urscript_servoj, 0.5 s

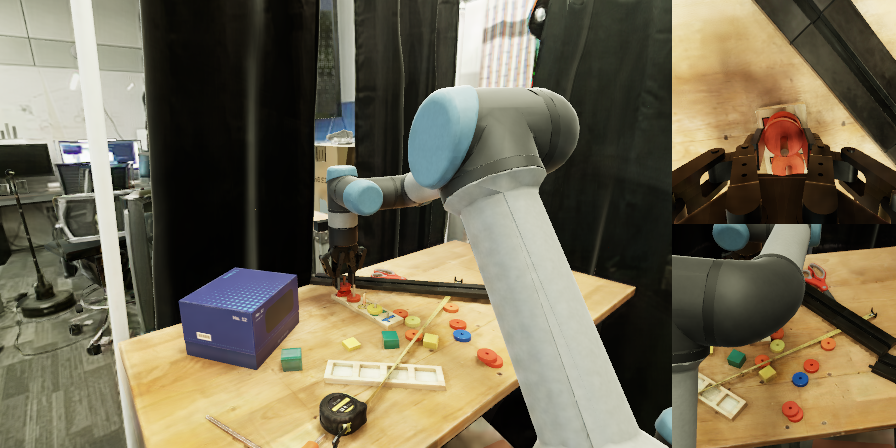R joints -204 -56 75 -110 -90 -9, 705 -161 53, 0 0 -100, -24 -97 0, 33. Camera 52 474 444, 71 -66 -25, -69 -73 -3
servoj([-3.5524, -0.9703, 1.3140, -1.9177, -1.5723, -0.1650])
rq_move(155)

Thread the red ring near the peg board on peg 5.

servoj([-3.5517, -0.9613, 1.3175, -1.9256, -1.5704, -0.1639])
rq_move(101)
